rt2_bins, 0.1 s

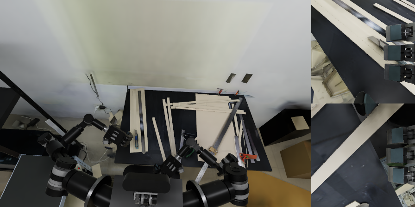R 175 -113 5, 44 18 -88, 27 -96 -6, 46, tips -111 -62 133, -111 -115 134, -88 -134 134, -64 -153 126. L 359 258 86, 49 7 -87, 16 -99 2, 43, tips -110 65 132, -108 113 133, -85 132 132, -62 152 125. Camera -87 -24 1340, 54 1 -84, 5 -100 2

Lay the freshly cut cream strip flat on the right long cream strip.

0 128 128 128 128 128 128 163 128 128 128 127 127 128 128 128 128 128 128 128 128 128 128 128 128 128 161 128 128 128 128 128 128 128 128 128 128 128 128
